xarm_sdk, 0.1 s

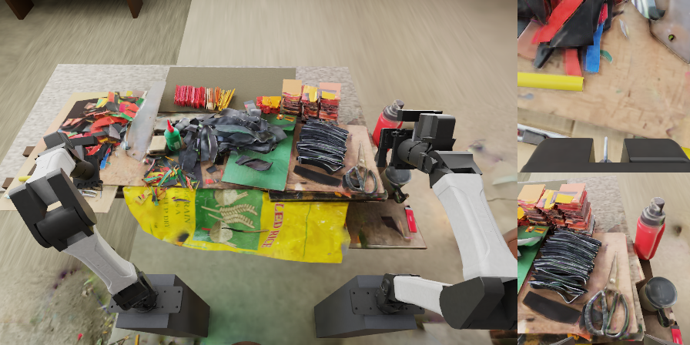R 336 -343 219, 74 0 -68, -1 -100 -1, 74. L 334 554 37, 37 8 -93, 19 -98 -1, 2. Camera -119 29 879, 53 0 -85, 0 -100 1
right.set_servo_cartesian([335.8, -343.4, 219.1, -179.3, -47.4, -1.0])
right.set_gripper_position(850)
left.set_servo_cartesian([333.7, 554.2, 36.6, -179.4, -22.1, 10.6])
left.set_gripper_position(23)

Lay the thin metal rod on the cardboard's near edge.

right.set_servo_cartesian([335.8, -343.5, 218.9, -179.3, -47.3, -0.9])
left.set_servo_cartesian([326.2, 551.3, 10.9, -180.0, -20.0, 9.8])
left.set_gripper_position(0)
